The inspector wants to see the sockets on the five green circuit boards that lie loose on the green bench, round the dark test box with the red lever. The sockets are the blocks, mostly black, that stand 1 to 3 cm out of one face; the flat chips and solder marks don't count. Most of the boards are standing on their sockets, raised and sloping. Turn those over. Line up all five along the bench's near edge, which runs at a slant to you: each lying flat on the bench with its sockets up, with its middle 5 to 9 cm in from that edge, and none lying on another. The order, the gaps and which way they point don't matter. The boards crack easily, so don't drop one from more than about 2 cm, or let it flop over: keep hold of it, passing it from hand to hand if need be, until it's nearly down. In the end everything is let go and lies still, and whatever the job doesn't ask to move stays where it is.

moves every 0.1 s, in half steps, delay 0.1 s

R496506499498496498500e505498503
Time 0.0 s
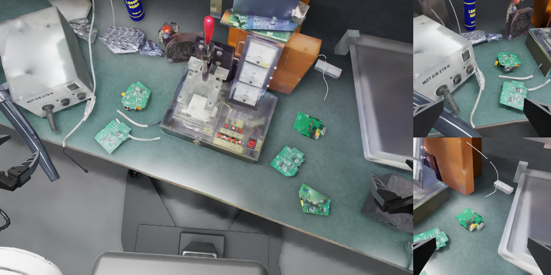C573 R603668279477555580596500527089e590600162 L395667296535558574590502456090e423651191

R484522499489488494500e519490515
R469544496475478488500e538480531
R455560490466466484500e556472551
R448570483461458479500e565470567
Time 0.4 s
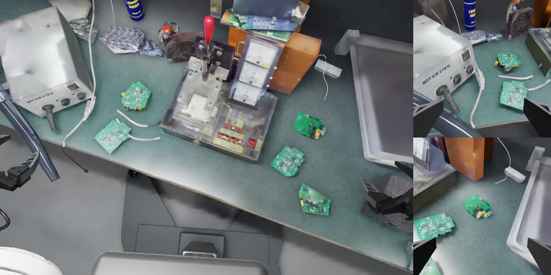C573 R597676278471569566591498542089e596597168 L395667296535558574590502456090e423651191

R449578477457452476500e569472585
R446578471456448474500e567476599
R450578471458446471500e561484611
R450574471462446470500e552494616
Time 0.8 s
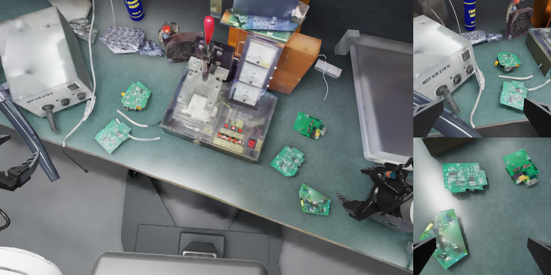C573 R589691272470589534573499568089e608593183 L395667296535558574590502456090e423651191

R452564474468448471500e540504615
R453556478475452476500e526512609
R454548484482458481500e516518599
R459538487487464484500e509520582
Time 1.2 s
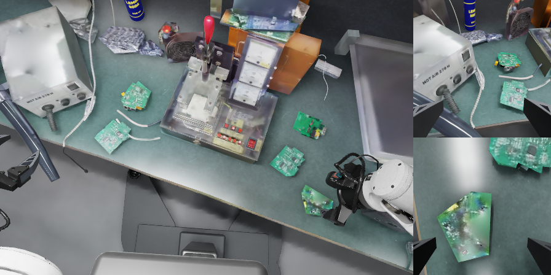C573 R580705267485599503543504590089e616594207 L395667296535558574590502456090e423651191

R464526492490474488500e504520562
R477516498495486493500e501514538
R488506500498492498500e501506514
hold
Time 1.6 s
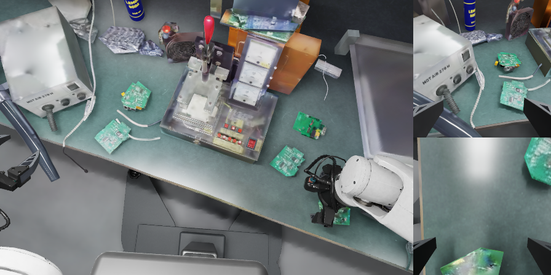C573 R575709266491600496531506595089e616597217 L395667296535558574590502456090e423651191

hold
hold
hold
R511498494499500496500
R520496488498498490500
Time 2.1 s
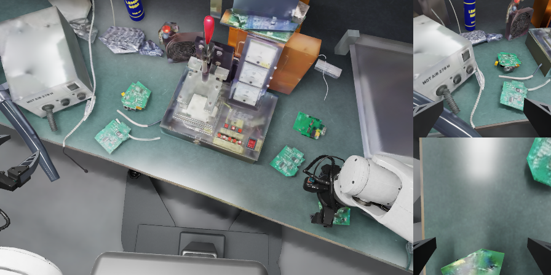C573 R576709266492600496531506595089e616597217 L395667296535558574590502456090e423651191

R523494483495498487500
R521496482496496489500
R521498484498496488500
R521502482496498489500
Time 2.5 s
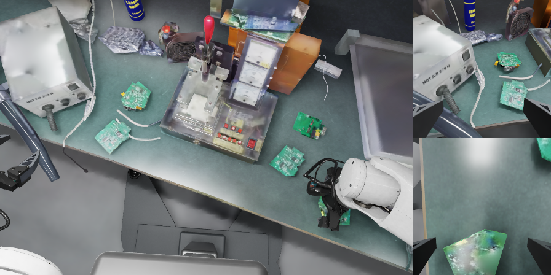C573 R582708263502600494529505596089e616597216 L395667296535558574590502456090e423651191

R512502486497498493500
R510506490497498494500
R510510488497498493500
R512510488496498491500
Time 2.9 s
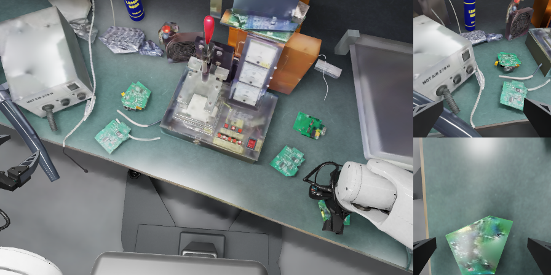C573 R585709261508599492528505596089e616597217 L395667296535558574590502456090e423651191

R505506493
R503508495497500496500
R505512495497500494500
R505512493499498494500
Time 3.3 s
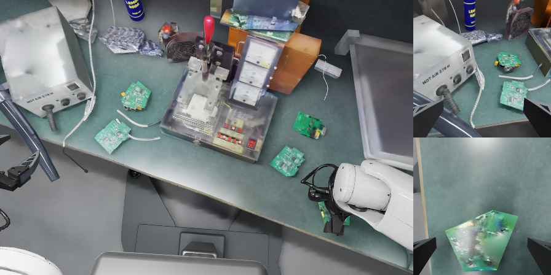C573 R586711260512599491528506596089e616598219 L395667296535558574590502456090e423651191

R505512493499498496500
R503510493497498496500
R504508497
R501508496
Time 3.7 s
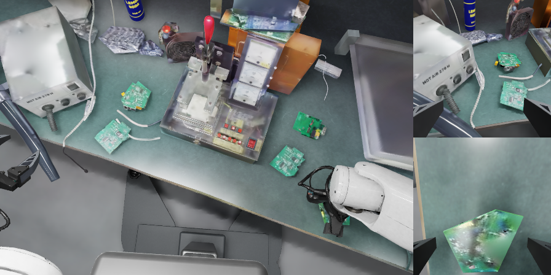C573 R587713259515598490526506596089e616599221 L395667296535558574590502456090e423651191

R503508495499500496500
R503510495
R500508498
R501506496
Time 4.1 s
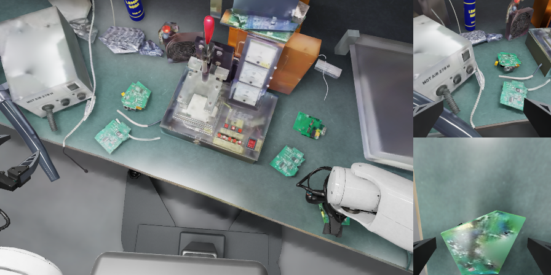C573 R587714259517598490526505596089e616600222 L395667296535558574590502456090e423651191

R501508496
R501510496
R501506496
R501506496
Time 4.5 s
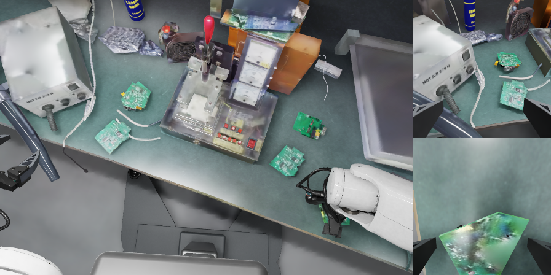C573 R587715259517598490526505596089e616601222 L395667296535558574590502456090e423651191

R502508498
R501510496
R499506496
R499502496
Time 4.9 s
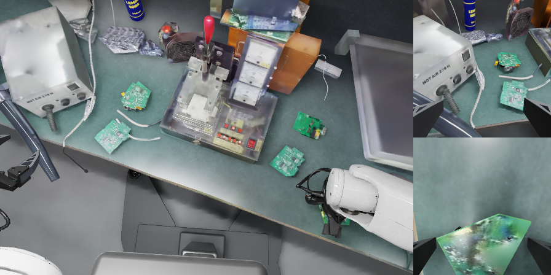C573 R588717258517598490526505596089e616601223 L395667296535558574590502456090e423651191

hold
hold
hold
R500500498498500498465
R500500498498500498465
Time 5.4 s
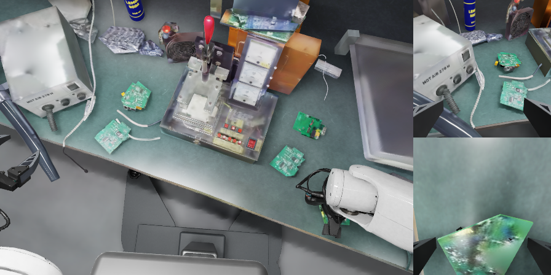C573 R588717258517598490527506596082e616601223 L395667296535558574590502456090e423651191

R500500502500498500479
R502500502500500500487
R500500502500500500487
R500500500500500500487
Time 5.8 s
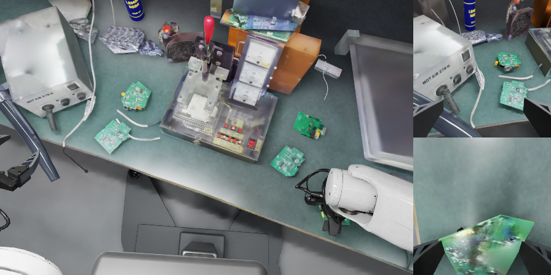C573 R588717258517598489526506596068e616601223 L395667296535558574590502456090e423651191

R493488505
R486476513498502502490
R470464524495508515490
R457458532491514526490
R457456541491516530490
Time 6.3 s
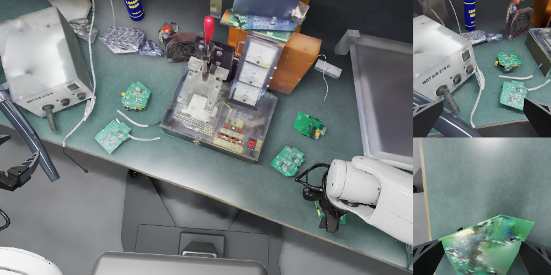C573 R581711260505598483530515594068e616600224 L395667296535558574590502456090e423651191

R455456541489516530490
R454456537489516530490
R450458538489516530490
R450460536487516531490
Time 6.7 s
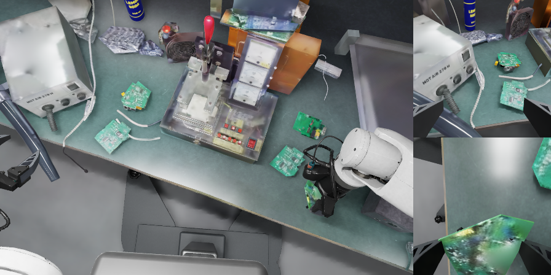C573 R571703266482595476535529589068e616599225 L395667296535558574590502456090e423651191

R450460536487516531490
R449460532487516531490
R449462530490516532490
R449462530488516533490
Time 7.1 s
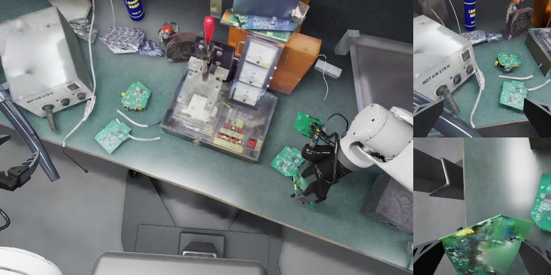C573 R558693273453583471536548580068e615601230 L395667296535558574590502456090e423651191

R450464526485516531490
R448464524487514531490
R449464520487514531490
R447462520486516533490
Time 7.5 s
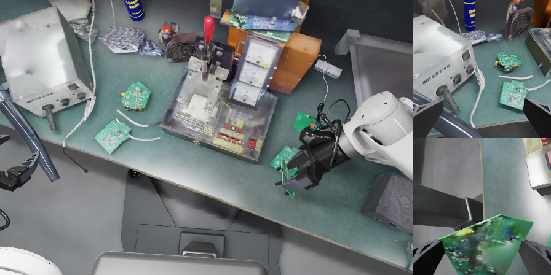C573 R547685278431566471531564571068e614603234 L395667296535558574590502456090e423651191

R446464518486516533490
R448464516485514531490
R448464516485514531490
R446464516486514533490
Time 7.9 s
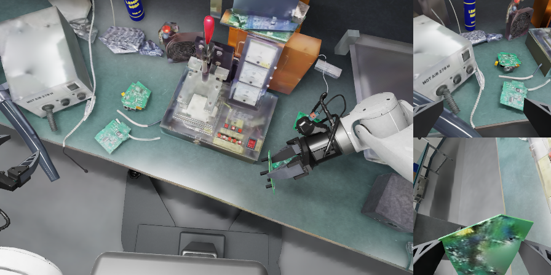C573 R536677282414544475522577560068e612606237 L395667296535558574590502456090e423651191

R445464512486514533490
R453468509487514529490
R459474508491512526490
R462476505490510524490
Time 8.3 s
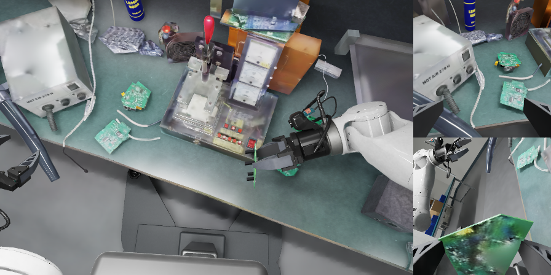C573 R526670285404521482509585552068e611609239 L395667296535558574590502456090e423651191

R464476503490508522490
R470480502494504513490
R476482500497502507490
R486486499
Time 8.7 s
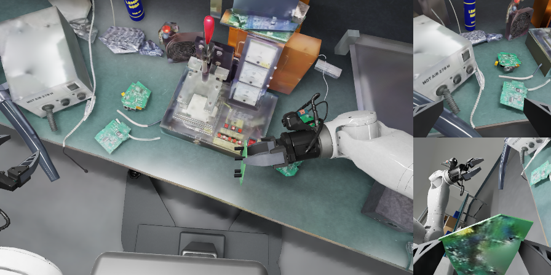C573 R520666286402511486503588547068e610612240 L395667296535558574590502456090e423651191

R495494497
hold
hold
L505500505502502498500e498500502
L523498516503504493500e497502505
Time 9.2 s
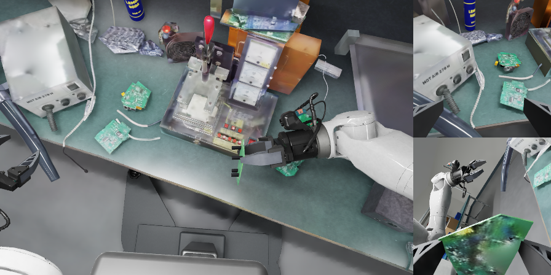C573 R519666285402510486502588547068e610612240 L396667296536557574590501456090e422651191

L547496532504508489500e494504511
L571492544507514482500e491506516
L591488552510520476500e486508523
L608488555507522470500e485508527
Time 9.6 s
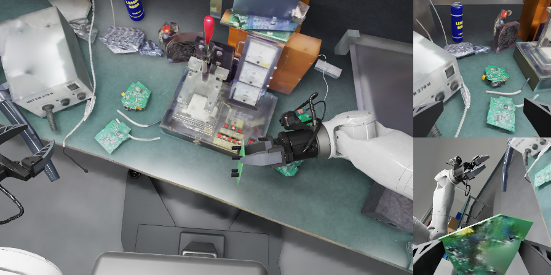C573 R519666285402510485502588547068e610612240 L410666305549548573585493447090e421652194

L626486554504524469500e483508530
L641482547504528465500e482508532
L651482537499530462500e482508534
L657484524493530463500e480508536
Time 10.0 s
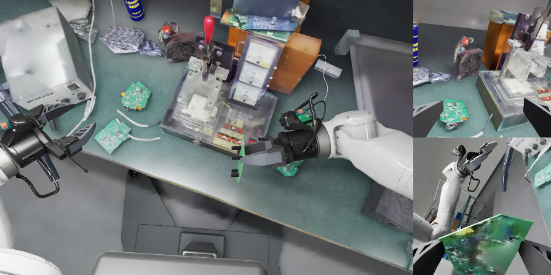C573 R519666285402510485502588547068e610612240 L438662315572530562569473433090e417654200

L660486509489532463500e480506536
L659490493485534464500e481504538
L654496477480534467500e481502538
L648502462474534470500e480502536
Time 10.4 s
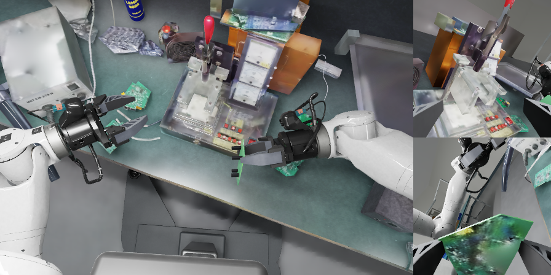C573 R519666285402510485502588547068e610612240 L471660314590514541542450424090e413655208

L637508448471532475500e480500534
L625516438470532481500e482498532
L611522428469532485500e484498532
L596524427468530490500e483496530
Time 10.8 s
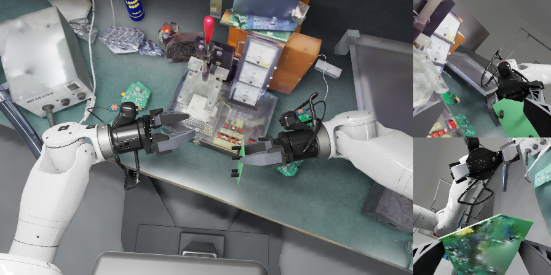C573 R519666285402510485502588547068e610612240 L498662301598504517515429432090e410654214

L580526426470526493500e484496525
L566526427473524497500e486496521
L551526434475520499500e487496519
L537522446480516500500e491496516
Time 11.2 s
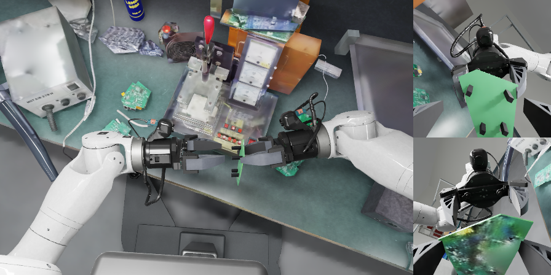C573 R519666285402510485502588547068e610612240 L512667287600502499501416446090e407654219

L525520459486512501500e492496512
L514512475492508501500e495498507
L504506491e498498502
hold
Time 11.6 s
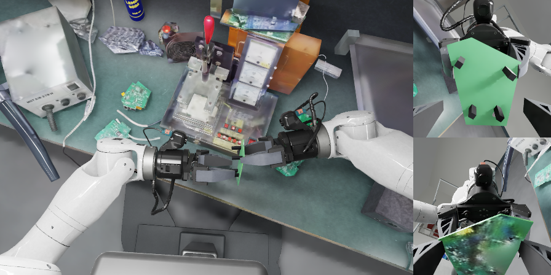C573 R519666285402510485502588547068e610612240 L516669281600502493499412452090e406653221

hold
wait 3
L504498499
L506498499
L508494499
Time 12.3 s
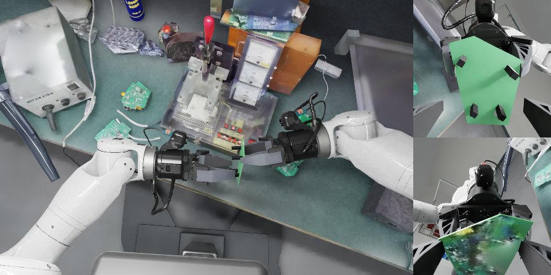C573 R519666285402510485502588547068e610612240 L516670281600503493499412453090e406653221

L510492498
L508492499e486492513
L508494499e483492515
L506500499
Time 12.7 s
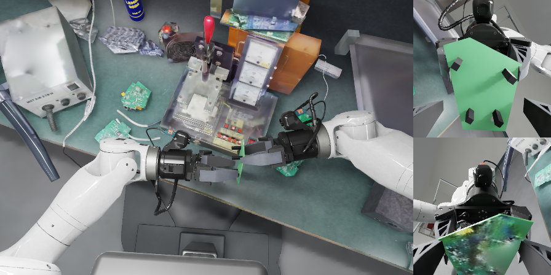C573 R519666285402510485502588547068e610612240 L517669281600503493499412453090e406653222

L508496499
L506496501
L508494500
L510494500e492496514
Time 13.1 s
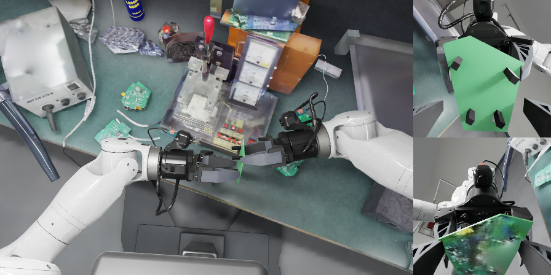C573 R519666285402510485502588547068e610612240 L518669281600503493499412453090e405653223

L510496498e490494514
L506498499
L504496501
hold
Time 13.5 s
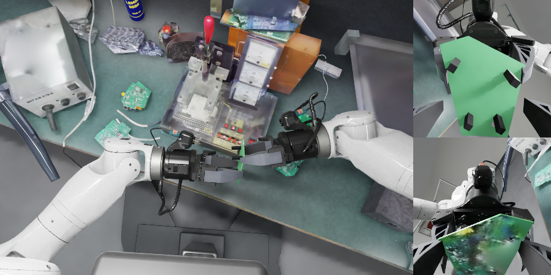C573 R519666285402510485502588547068e610612240 L520669281600503493499412453090e404652225

hold
hold
L500498500500500500460
L500498498500500500460
L500498498500500500469
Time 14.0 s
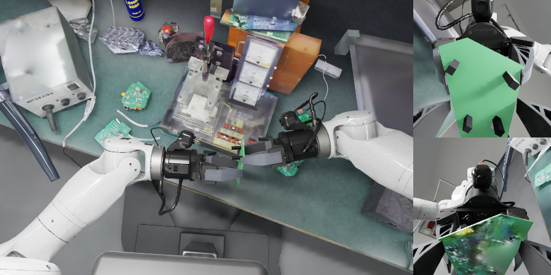C573 R519665285402510485502588547068e610612240 L520668281600503493499412453059e404652225

L498500498500500500487
L498500500500500500487
L500500500500500500487
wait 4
R500500500500500500523
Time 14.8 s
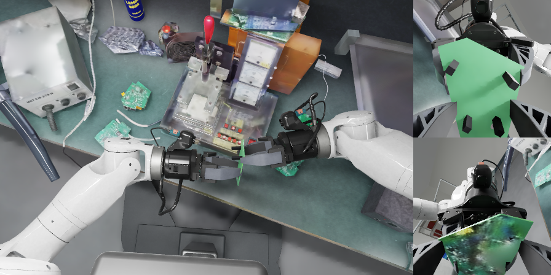C573 R519665285402510485502588547068e610612240 L520668280600503493499412453059e404652225

R500500500500500500523
R500500500500500500515
hold
hold
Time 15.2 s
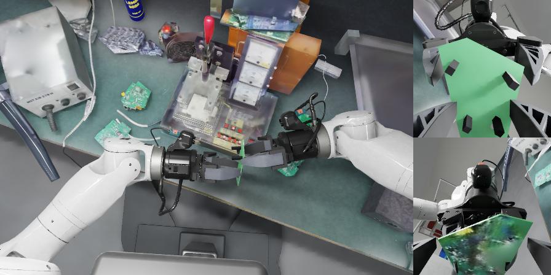C573 R519665285402510485502588547089e610612240 L520668280600503493499412453059e404652225

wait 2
R511508502 L498508498500500502490
R519514505 L493516497501500504490
R521520502504494497500 L495522495501500518490
R518522501507490495500 L497526494504500530490
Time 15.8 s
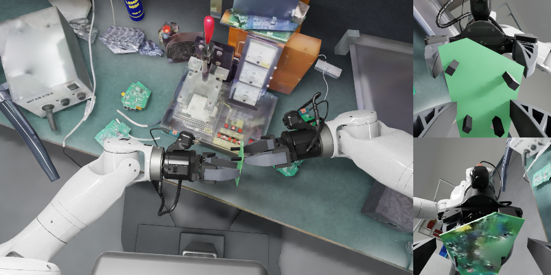C573 R522668286402511484501588548089e610612241 L519672280599510493505412453059e403652225

R519520505511490494500 L499516496506500531490e479486510
R519520505513488492500 L499520496504498534490e481486518
R519522505513486492500 L500520492506500533490
R517520505513486493500 L503516493506502531490
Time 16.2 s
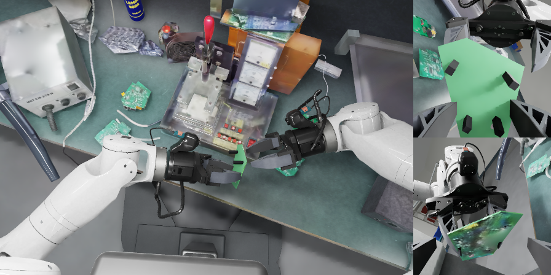C573 R526672286404517477502584555089e608613243 L519676279595532495525417450059e401650226

R517522505513488492500 L505514495504500530490e504502524
R517520505513486492500 L506512501505500528490e504500530
R519518505513486492500 L504518497505502528490
R520520507513486492500 L506514497505500526490
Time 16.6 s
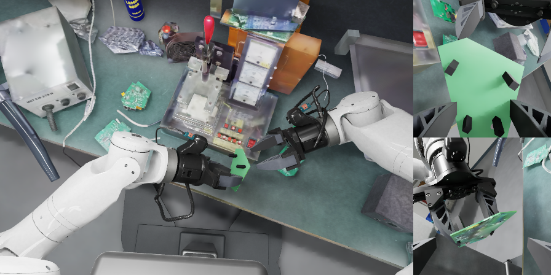C573 R530677287409526469500577564089e606613247 L519682279583556496546428448059e403651231

R519520505515484491500 L509512494504500524490e516506532
R517522505515484491500 L509514496504500524490e510500543
R517520505515484491500 L504518499505502526490
R517520505515484491500e490486524 L508514499504502522490
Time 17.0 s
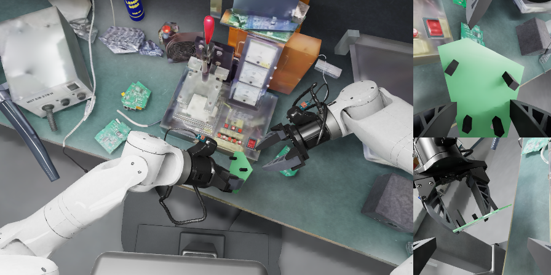C573 R534682288415536462497569572089e605612251 L519687278570571498559440446059e407653237

R518518507515484491500e490482524 L510514498504502520490e513496548
R521522504514484489500 L508518499504500520490e507490560
R519522505516482489500 L499522504506500521490
R519520505516482489500 L502520502504502522490
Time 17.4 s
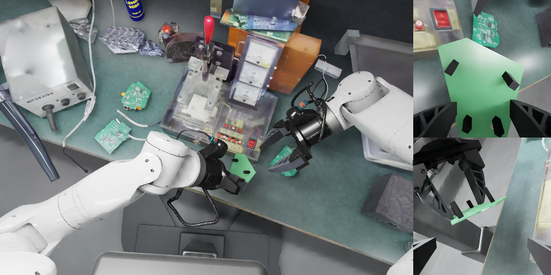C573 R539686289423547457493561579089e603610255 L519691277558581500568451445059e411653245

R517518505517482491500 L506518499502500520490e520490553
R519520505517482491500 L508518500503500518490e515482560
R520520507518482488500e493478518 L499522506506502519490
R520520507518482488500e495474517 L503520504503500518490
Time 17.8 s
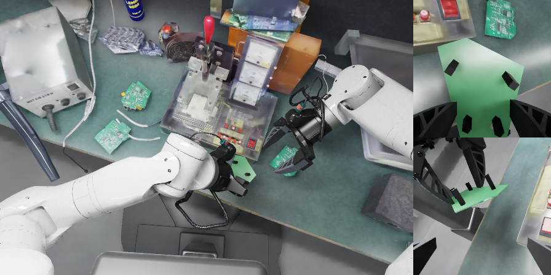C573 R543691290433558454486550585089e602608257 L520695277546589502574463444059e415651254

R519520503518478486500 L506520499501500516490e523486547
R519520503518478488500 L506520499501500514490e520478553
R517516505519478490500 L500520508505502515490
R520518507520480488500 L503520504505500515490
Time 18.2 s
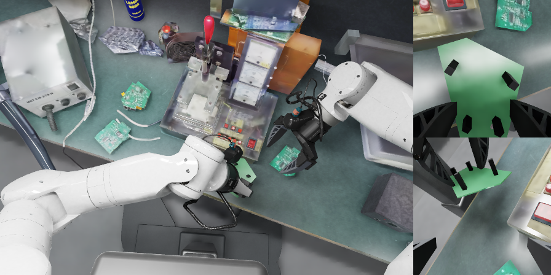C573 R547695291446570454476540589089e601605259 L520699277536593503578472444059e420649262

R518518507520478488500 L504520499503500516490e528482542
R519518505520478488500e499476506 L506520499501500514490e526474550
R519518505522478486500e499474506 L500520510505500513490
R521518502520476486500 L501520506503500514490
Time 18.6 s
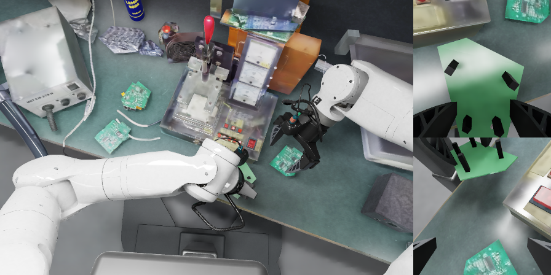C573 R552699293460582459465528590089e602601260 L521704277526596504581481444059e426646269

R517518503520476486500 L502522500503500514490e527480534
R519518505522478486500 L504520501502500512490e524472540
R510508500513486493500 L500512508503502507490
R510508500511488494500 L499510506503500506490
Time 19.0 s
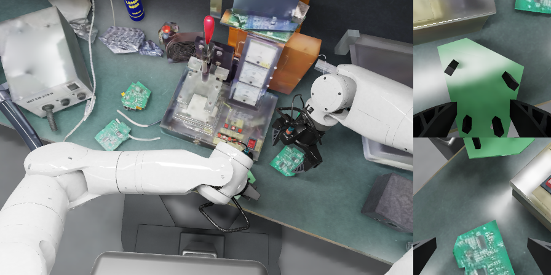C573 R555703294473590465454520587089e602599259 L521707277518598505582488444059e430643274

R515514505516484489500 L498514502501500508490e518476529
R512512500513484492500 L500514502501500508490e519468537
R510510500513484492500 L500510510503500507490
R513510504515486491500 L501512506501500506490
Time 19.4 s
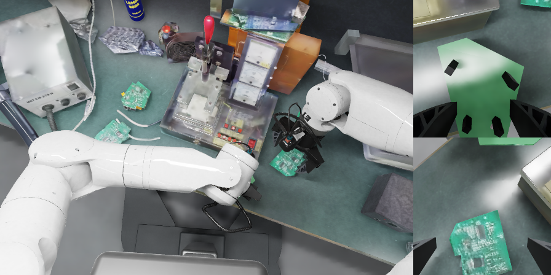C573 R558706295483595473445514583089e603598259 L521710277514599506582492444059e433639278

R508508500513486493500 L500512502501500506490e517476523
R510506500509488494500 L498510500e516468530
R508506500509490494500 L498506509503502506490
R509508502509490492500 L497508507
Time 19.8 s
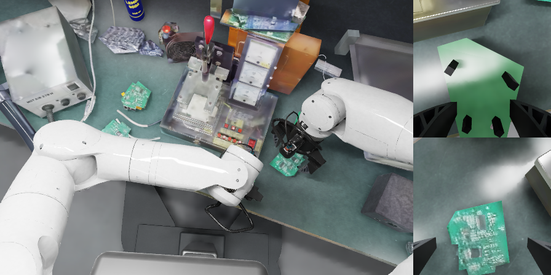C573 R560707296490598481439509578089e604597258 L521712277510599506582495444059e436636282

R506506501509490494500 L500508502501500504490
R504506501509492494500 L498510502e516472521
R506504499507494495500 L500508500501500504490e519466527
R506504499506492497500 L496504513505500505490
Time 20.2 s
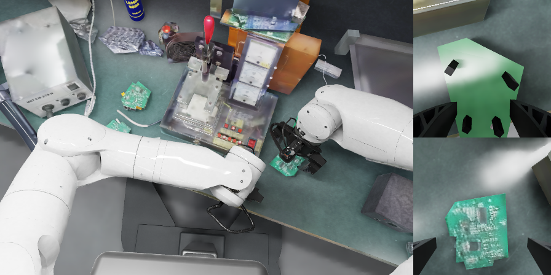C573 R561709297496599486434507575089e604597257 L521714276508600505582496444059e438634284

R506504501506492497500 L499504506
R506506501507492495500 L498506502
R506506501507494495500 L500508502501500504490e517476517
R504504499506494497500 L500508502e520470521
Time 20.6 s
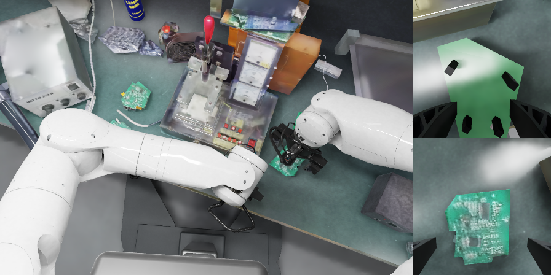C573 R562710297499600491430506571089e604597257 L521715276507600505583497444059e440631285

R506504501506494497500 L500502510
R506504501507494495500 L497504507
R506506501507492495500 L498508502
R504506499507492497500 L498508502502498502490e514482510
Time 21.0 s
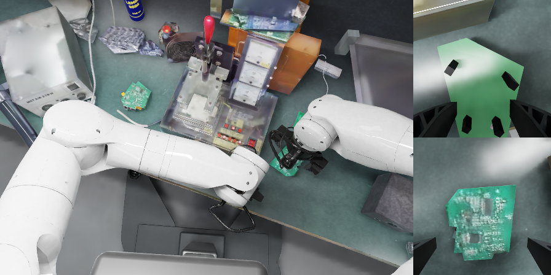C573 R563711298502600496427505568089e605597256 L521715277506600506582498443059e442628287

R504504499506494497500 L498506502e517478513
L500500508
L499500506
hold
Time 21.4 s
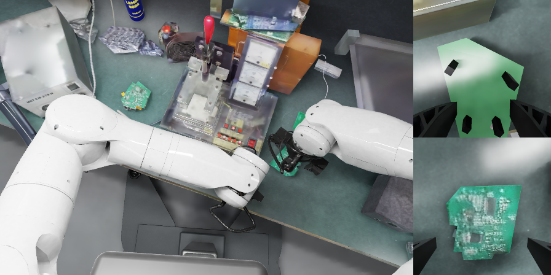C573 R564711298504600499425504566089e605597256 L521716277506600507583499444059e444626289

hold
R500506500 L498504502
R500510500 L498506502
R500512498500502500500 L500508500
R501512496 L500508500e511490504
